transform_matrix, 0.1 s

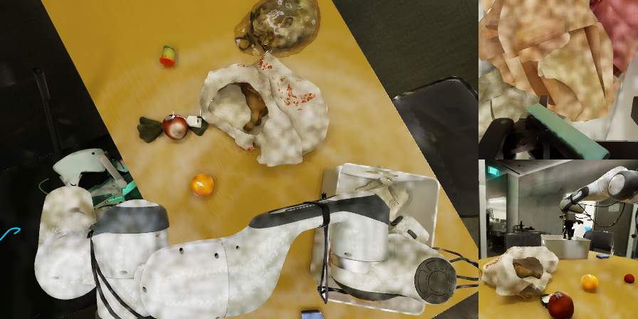R 705 -270 146, 10 -4 -99, -92 37 -10, 80. Camera 444 -5 886, 3 6 -100, 94 -35 1
matrix: -0.370 -0.924 0.096 0.705 -0.929 0.368 -0.037 -0.270 -0.001 -0.103 -0.995 0.146; gripper: 0.080

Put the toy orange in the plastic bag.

matrix: -0.372 -0.923 0.096 0.704 -0.928 0.370 -0.038 -0.270 0.000 -0.103 -0.995 0.149
